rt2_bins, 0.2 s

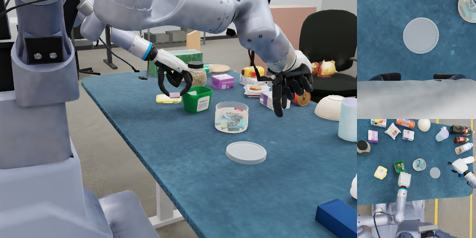R 475 -284 140, -13 16 -98, 74 68 1, 51, tips -21 91 123, -37 133 142, -32 79 89, -45 82 71, -59 81 57. L 353 70 82, -7 -29 -96, 97 -26 1, 30, tips -3 95 119, 13 122 144, 18 81 91, 33 83 75, 50 82 65. Camera -15 -868 413, 35 86 -38, 93 -38 0

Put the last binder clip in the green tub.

0 128 128 128 128 128 128 109 128 128 128 128 128 128 128 128 128 128 128 128 128 128 128 148 139 135 143 123 133 215 128 128 128 128 128 128 128 128 128 128 128 128 128 128 128
